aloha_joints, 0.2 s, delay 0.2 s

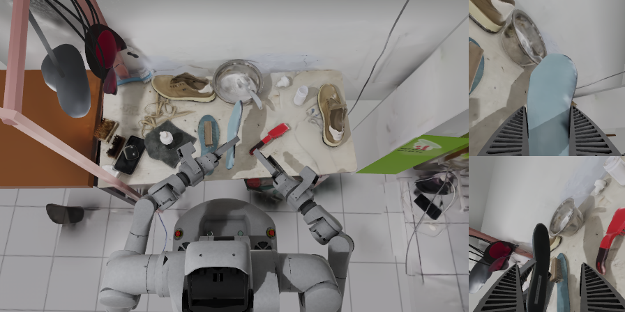R joints -98 -4 32 -148 89 -55 -5, 382 -150 205, 80 52 -30, 4 -54 -84, 99. L joints 75 17 4 -134 -94 40 28, 447 -30 165, 65 -67 -35, -2 -48 88, 72. Camera 44 -24 1302, 29 -2 -96, -1 -100 1
[1.304, 0.301, 0.067, -2.334, -1.633, 0.707, 0.481, 0.60, -1.708, -0.072, 0.562, -2.575, 1.562, -0.968, -0.083, 0.83]

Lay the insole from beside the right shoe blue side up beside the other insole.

[1.171, 0.286, 0.377, -2.455, -1.312, 0.740, 0.947, 0.26, -1.812, -0.114, 0.542, -2.833, 1.187, -0.921, -0.166, 0.83]
